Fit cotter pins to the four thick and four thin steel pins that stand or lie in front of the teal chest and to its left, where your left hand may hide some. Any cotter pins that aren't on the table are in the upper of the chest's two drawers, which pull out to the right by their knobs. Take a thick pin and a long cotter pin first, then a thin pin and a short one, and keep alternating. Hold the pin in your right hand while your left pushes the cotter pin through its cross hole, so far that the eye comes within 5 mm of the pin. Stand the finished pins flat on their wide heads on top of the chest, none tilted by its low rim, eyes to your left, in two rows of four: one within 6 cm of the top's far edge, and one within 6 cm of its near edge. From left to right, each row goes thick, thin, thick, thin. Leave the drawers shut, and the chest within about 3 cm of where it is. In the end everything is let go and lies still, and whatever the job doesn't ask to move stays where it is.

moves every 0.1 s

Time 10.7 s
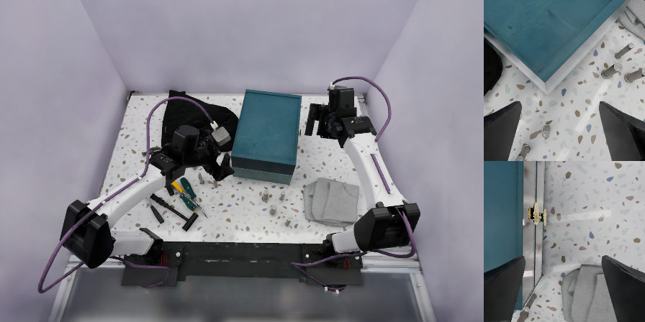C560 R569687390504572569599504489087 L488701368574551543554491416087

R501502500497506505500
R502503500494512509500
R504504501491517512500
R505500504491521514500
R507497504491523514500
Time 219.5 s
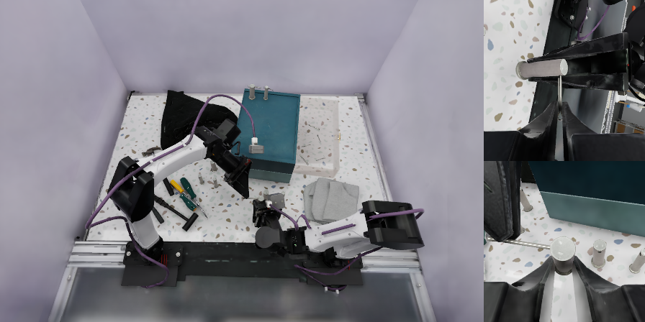C560 R514715338474513596596515524020 L506703337572554456520423440003

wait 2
R502500501
hold
R502500501
R502500501
R502500501
R502501501
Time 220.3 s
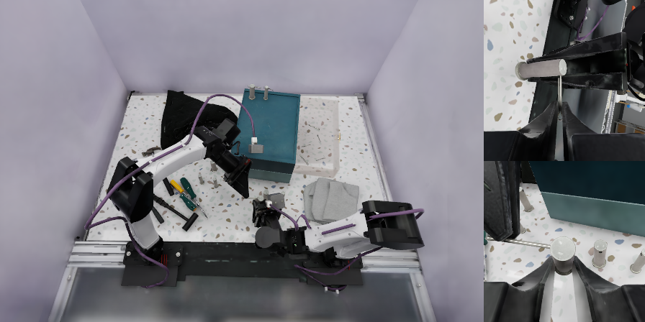C560 R513714338474513596596516524020 L506702337572554456520423439003

R502501501
R502501501
R503501501
R503501500
R502501500
R502501500
R503501501
R502501500
R502501500
R502501501
R502501500
R502501500 L503502499
R502501500 L505502498
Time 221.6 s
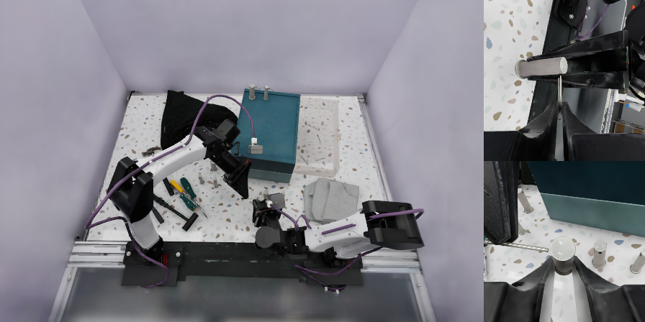C560 R514714338474513596596516523020 L505702336572554455521423440003

L506502499
L506501501
L505501502
L505501502
L505501502
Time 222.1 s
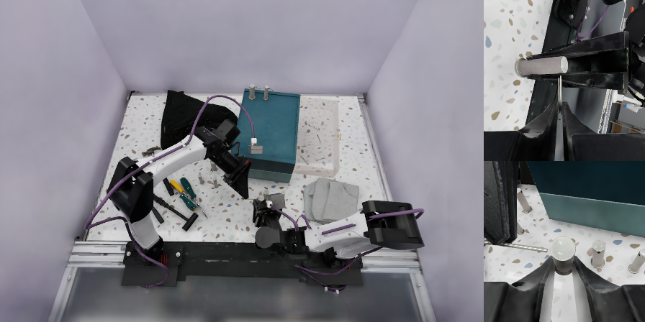C560 R514714338475513596596515523020 L505702336572554456522422441003

L504501502
L504501502
L503501501
L503501500
L502500500
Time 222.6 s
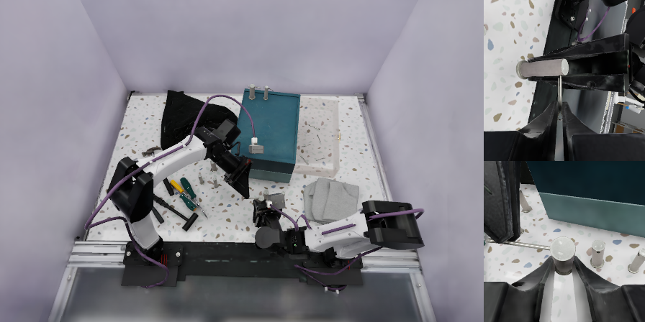C560 R514715338475513596596515523020 L506703336572554456522423440003

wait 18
L498498501
L495498502
L495499502
L496499502
L497500500
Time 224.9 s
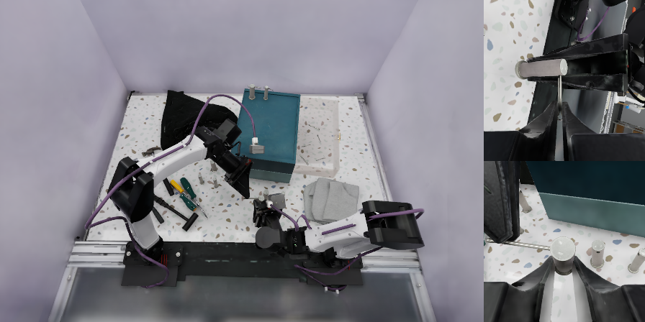C560 R514715338475513596596515523020 L506702336572554456522423440003

L497500500
L497500500
L497500500
L497500500
L497500500
L498500500
L498499500
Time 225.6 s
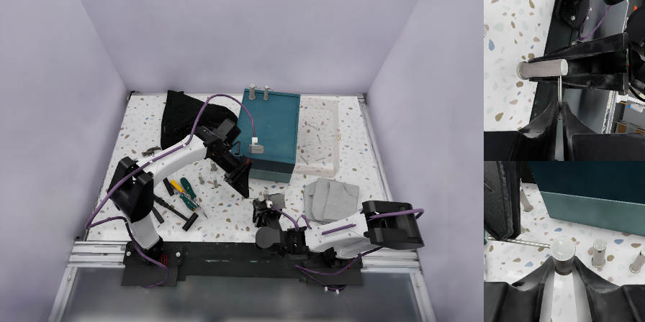C560 R514715338474513596596516524020 L506702337572554456521423439003

L499499499
L499499498
L499499498
hold
hold
hold
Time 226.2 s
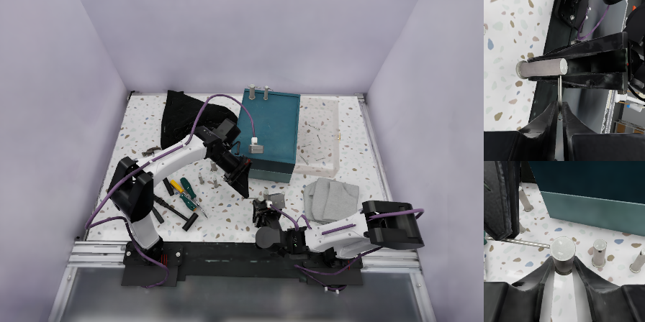C560 R514715338474513596596516524020 L505702336572554456521423440003

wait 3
L503501499
L505501498
L505501498
L505501498
L504501499
L503501499
L503502499
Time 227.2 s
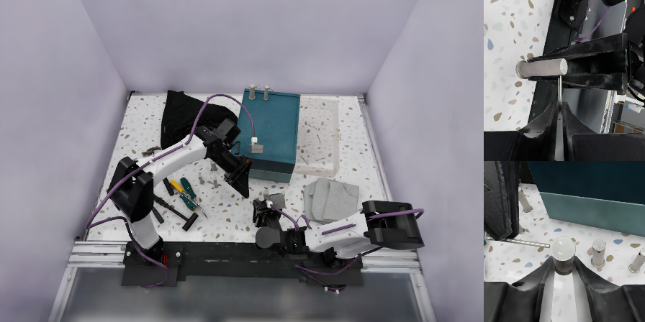C560 R514715338474513596596515524020 L506702337572554456521423440003

L503502499
L503502499
L502502498
L501502498
L500502499
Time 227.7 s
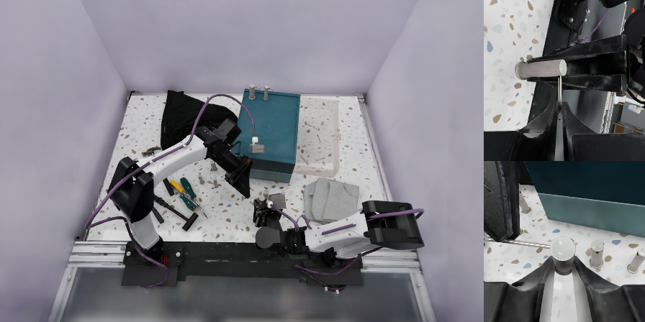C560 R514714339475513596596515523020 L507702337572554456521423440003

L500502499
L500502500
L500502500
R498501500 L499502500
L498502500
